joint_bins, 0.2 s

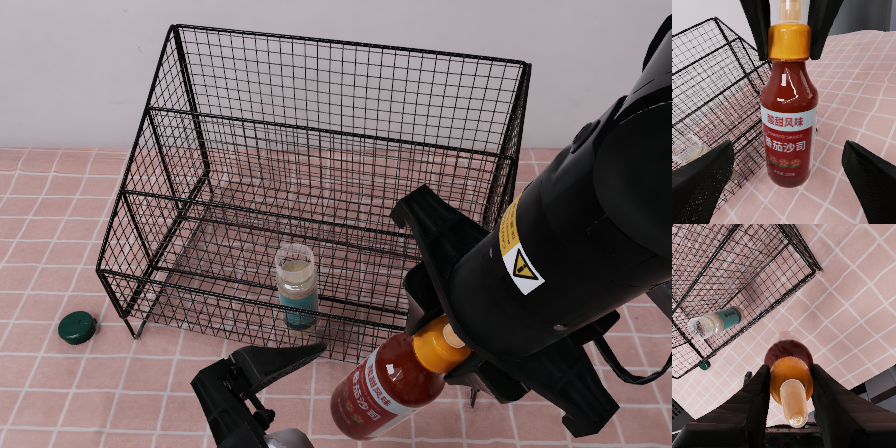R joints 51 81 -67 -6 61 104, 211 -51 208, 25 23 -94, -72 -61 -34, 30. L joints -70 84 -16 -29 -48 30, 194 10 144, 66 -67 -34, -75 -57 -35, 87. Camera 26 12 510, 69 1 -73, 0 -100 -2

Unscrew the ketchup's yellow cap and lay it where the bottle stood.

128 128 128 128 128 128 0 136 143 119 140 125 124 192
